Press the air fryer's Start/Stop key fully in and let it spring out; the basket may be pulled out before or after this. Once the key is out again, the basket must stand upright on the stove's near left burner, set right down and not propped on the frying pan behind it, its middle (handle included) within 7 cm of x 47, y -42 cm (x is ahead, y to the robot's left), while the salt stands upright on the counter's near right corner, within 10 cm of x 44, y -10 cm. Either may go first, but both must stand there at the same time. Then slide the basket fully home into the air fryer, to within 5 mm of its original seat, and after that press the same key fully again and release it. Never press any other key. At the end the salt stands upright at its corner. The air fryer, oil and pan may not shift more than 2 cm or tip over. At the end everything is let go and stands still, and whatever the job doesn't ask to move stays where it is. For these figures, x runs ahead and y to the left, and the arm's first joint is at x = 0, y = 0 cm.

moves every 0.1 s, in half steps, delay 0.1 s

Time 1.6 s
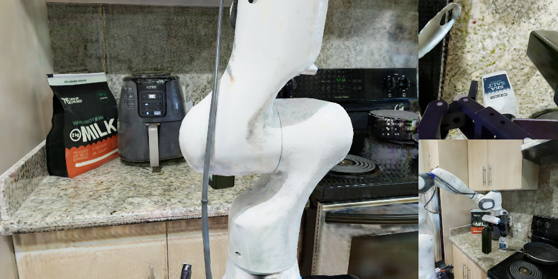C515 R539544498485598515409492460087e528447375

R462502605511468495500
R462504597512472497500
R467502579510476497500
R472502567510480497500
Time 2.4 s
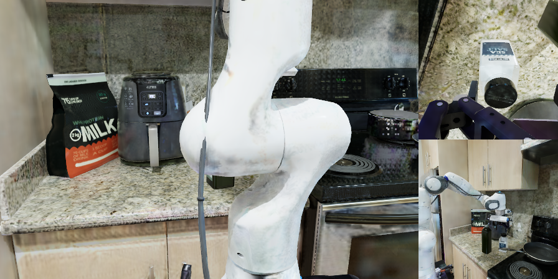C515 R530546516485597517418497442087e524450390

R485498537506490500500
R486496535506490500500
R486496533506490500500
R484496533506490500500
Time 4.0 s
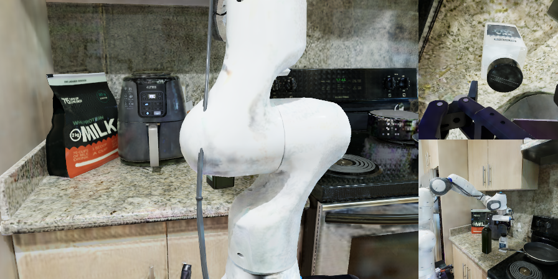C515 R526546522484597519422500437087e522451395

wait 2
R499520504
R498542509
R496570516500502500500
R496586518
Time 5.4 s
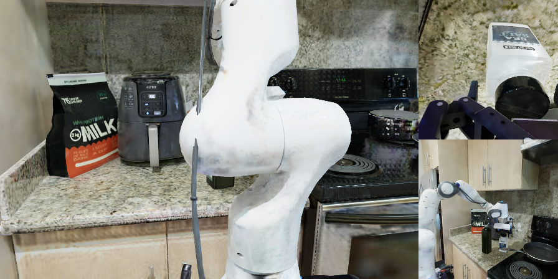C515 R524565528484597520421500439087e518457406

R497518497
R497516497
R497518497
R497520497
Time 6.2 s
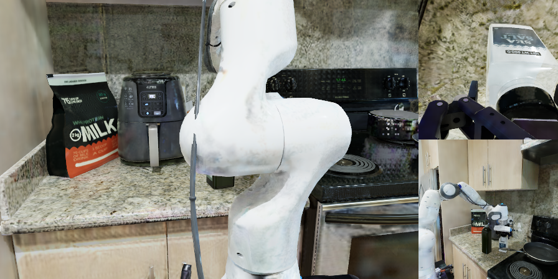C515 R524569529484597520421500439087e518458408

R498500494
R498500494500500500460
R498500494500500500460
R498500494500500500460
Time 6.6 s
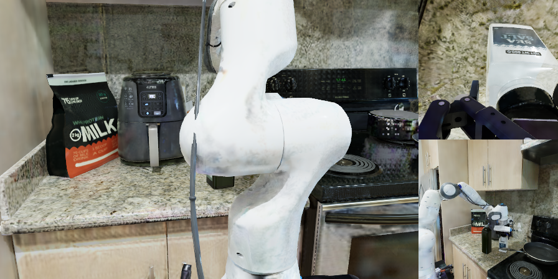C515 R524569529484597520421500439074e518458408

R500500494500500500460
R500500494500500500460
R500500494500500500460
R500500494500500500460
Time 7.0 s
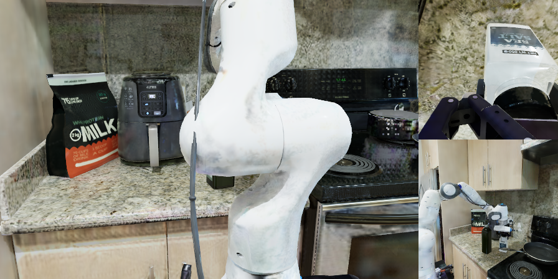C515 R524569529484597520421500439073e518458408

R500500494
R500500494
R500500494
R500500494
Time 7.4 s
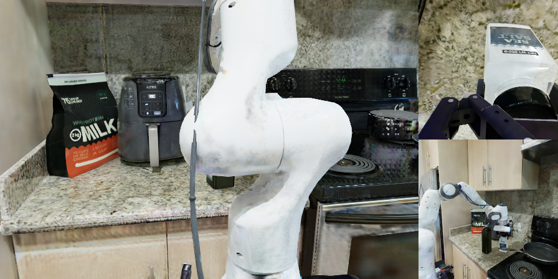C515 R524569528484597521421500439073e518458408

R501500496
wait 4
R504476499
R508454498498502501490
R518422491498506501490
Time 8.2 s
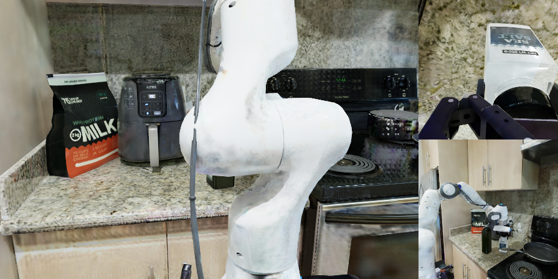C515 R524569528484597520421500439073e518457407

R527392487500508500490
R542390470500512500490
R554402453501514502490
R558424439501514502490
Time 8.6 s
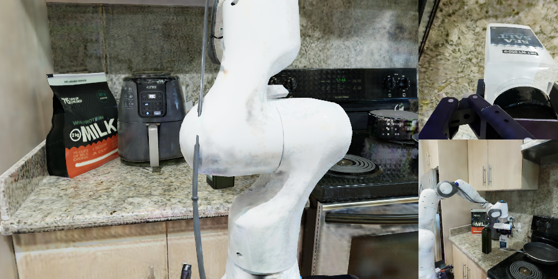C515 R529560525485597520420500440073e521454402

R562446428501514502490
R560458422501514502490
R558462423501512502490
R540462446502510501490
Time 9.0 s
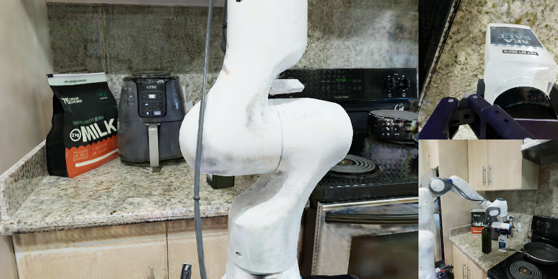C515 R538558515486597520418499443073e524451394

R535462445504510501490
R534462441504510499490
R540462432506512498490
R533462452506512498490
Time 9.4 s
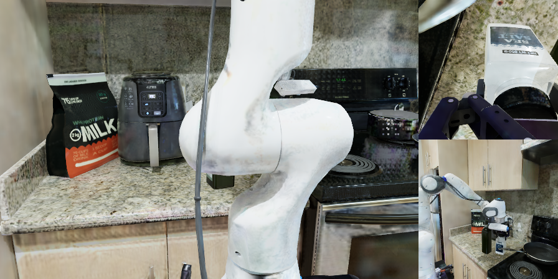C515 R544557504486597518416498445073e527448385

R523462446508514500490
R511464439508514500490
R505468426508514500490
R504466445508514500490
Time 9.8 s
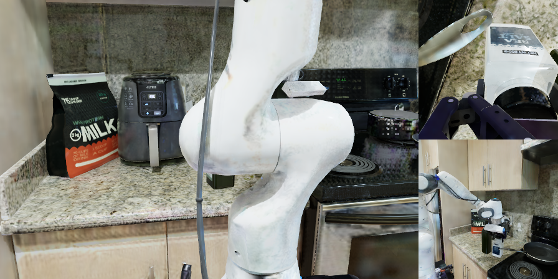C515 R547558493486597518415498447073e529447376

R497470443508514500490
R491474442508514500490
R486478440508514500490
R485494450508514500490
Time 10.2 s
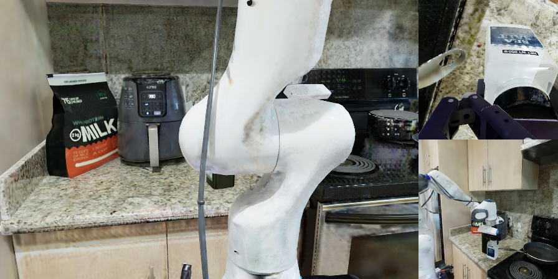C515 R546559482486597518414497449073e530446365

R486504464510514499490
R493504483510512497490
R500506500508510498490
R504502514508510498490
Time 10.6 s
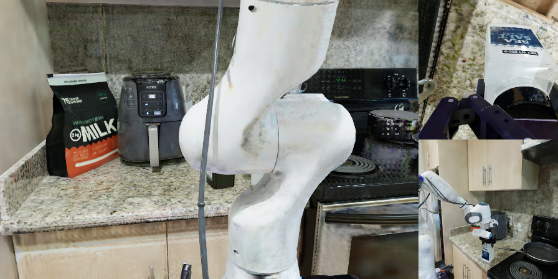C515 R542565473487597519413497451073e531447358

R506498521508510498490
R507490527508510498490
R508490529508510498490
R509490533506510500490
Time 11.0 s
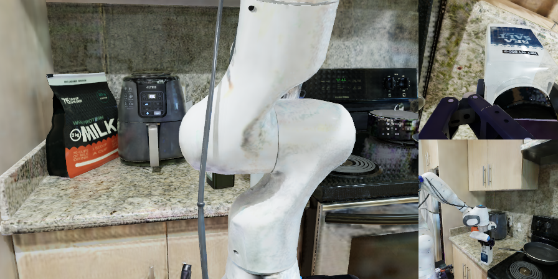C515 R542568471487597520413498451073e531447358

R507492533506508500490
R507494535506508500490
R507498535506508500490
R505500534504508501490
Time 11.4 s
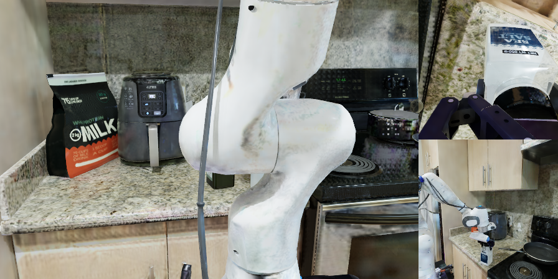C515 R542569471488597521412499452073e531447358

R506500531504508501490
R506500530502508501490
R505500528502508501490
R505500528502506501490
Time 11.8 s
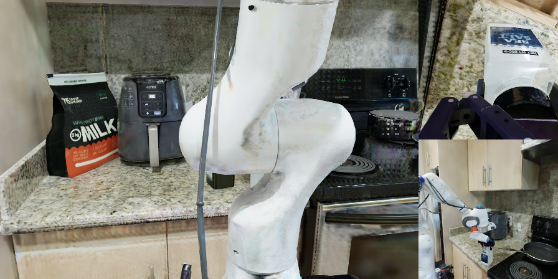C515 R542569472488597521412500452073e531447359

R505500528502506501490
R505500528502506501490
R507500525
R507500519
R506500515
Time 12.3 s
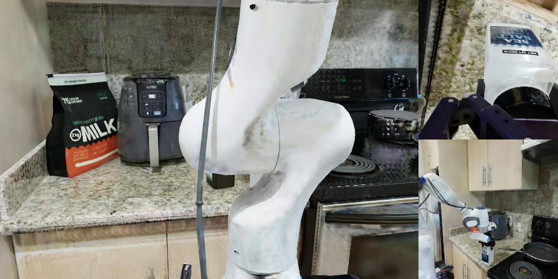C515 R542569474487597523412500453073e531447360

R504500509
R503500503
hold
hold
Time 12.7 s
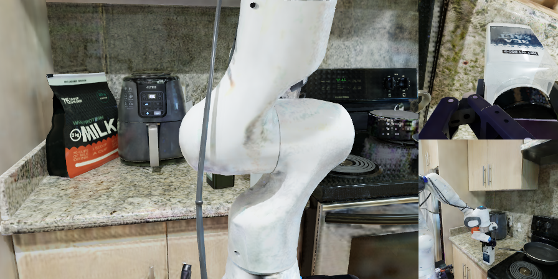C515 R542569475488597523411500454073e531446362

R501500496
R501500496
R501500496
R501500496
R501500496
R501500496
R501500496
R501500496499500498514
R501500496499500498514
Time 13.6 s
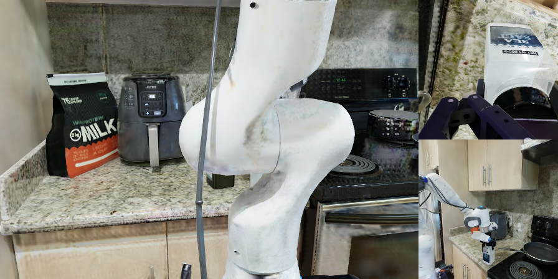C515 R542569475488597523411499455073e531446362

R501500496499500498514
R501498496500500500509
hold
hold
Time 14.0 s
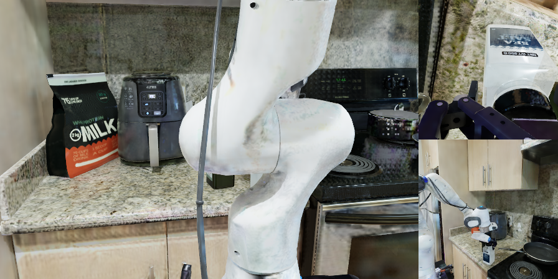C515 R542570475488597523411500455087e531446362

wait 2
R498496501
R498496501
R498496501
R500472494
R503448487
R506410476
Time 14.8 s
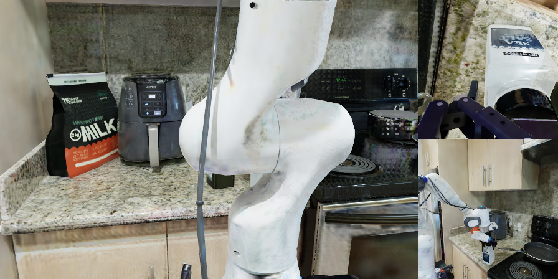C515 R543569475489597523411500455087e531447360

R508378467
R480364462501502502500
R449364462503506503500
R420394465505508503500
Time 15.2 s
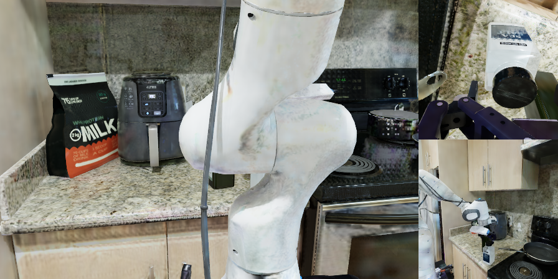C515 R542551472489596524411501455087e530449346

R409424468503508503500
R407450469503508503500
R431476475501506504500
R428480478501506504500
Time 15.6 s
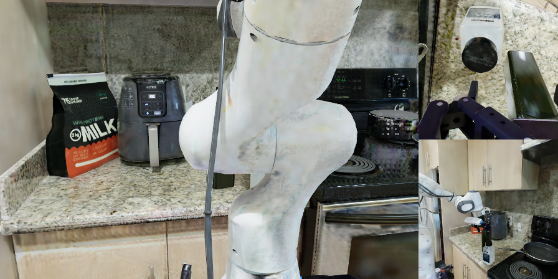C515 R530540469490595528409503458087e528452334

R418478480502506506500
R402472482502506506500
R417476483500506508500
R413478484500506508500
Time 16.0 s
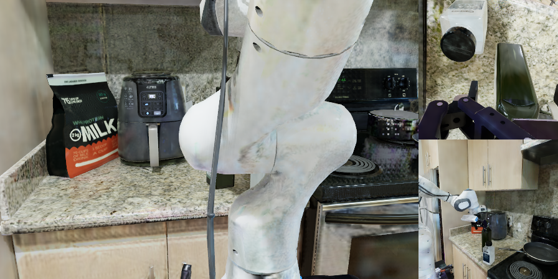C515 R521538468491595531408504461087e527454330

R409480485501506510500
R397478488503506510500
R412484488500504508500
R411486492502506508500
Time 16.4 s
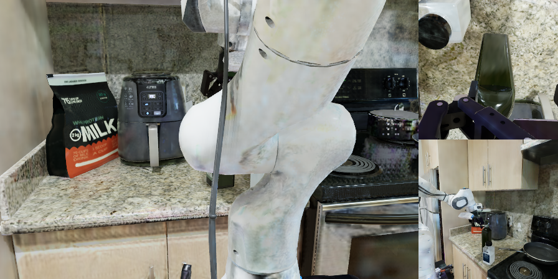C515 R510534467491594533407504464087e527455327

R406486498503506510500
R395486501504506509500
R412486505504504509500
R410486511504506509500
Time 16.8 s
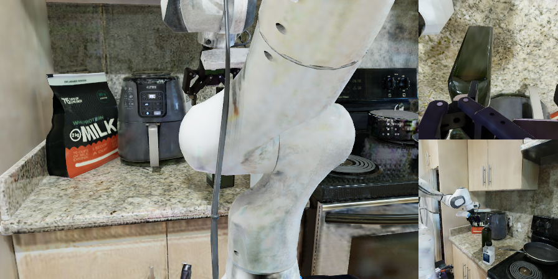C515 R497533466492593535406504467087e526456326

R406486519504506509500
R393486524504508509500
R407492523503506510500
R406496537501506510500
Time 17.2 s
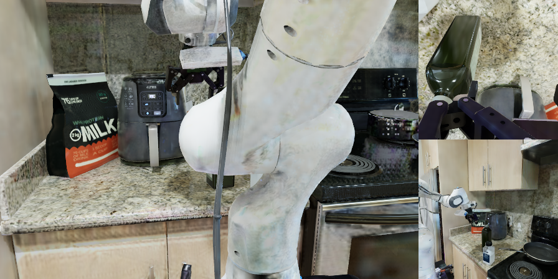C515 R487531467492592540405505470087e524455328

R408498551501506510500
R399498564503506510500
R415502555501504510500
R425504567500506508500
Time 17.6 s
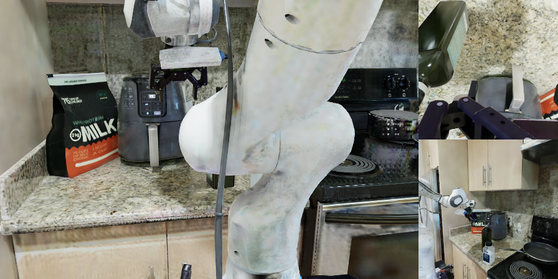C515 R476530471491590543404504473087e521452334

R432504580502508508500
R431504593502508508500
R442504579502506506500
R446508587502506506500
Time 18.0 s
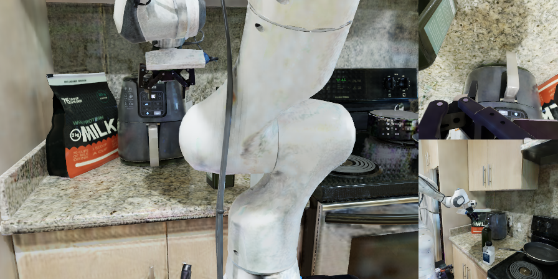C515 R468530480491589545403502476087e517449343

R450508594502506506500
R449508598502508506500
R453508587502506506500
R457508580500504506500
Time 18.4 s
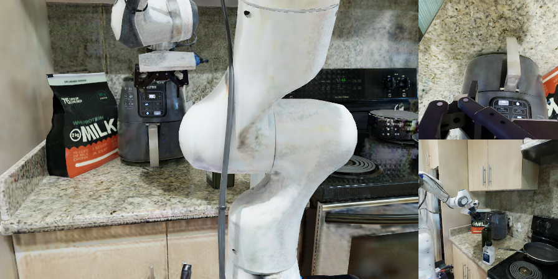C515 R464531490493588547402503480087e514447354

R463508572500504506500
R467506564500504506500
R472506557502504506500
R472506549
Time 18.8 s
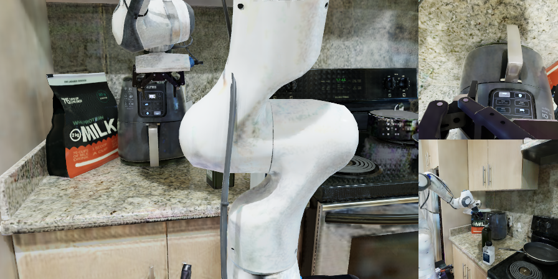C515 R462531497493587548402502481087e513447361

R474506542
R475504538
R477504537
R479504537
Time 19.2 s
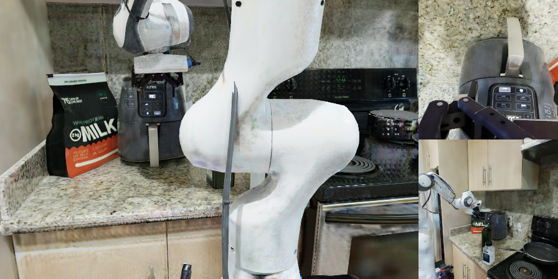C515 R460531502493587549402502482087e512446366

R480506532499502504500
R480506528
R481506522
R482504517
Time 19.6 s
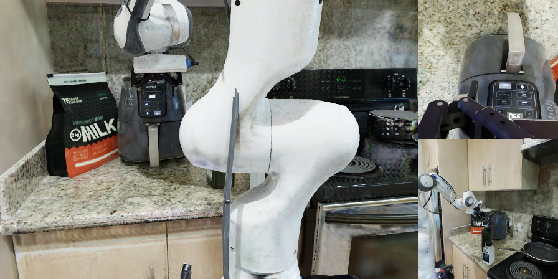C515 R460531504493587549402502483087e512447369

R484504517
R485504514
R489504513
R492504510
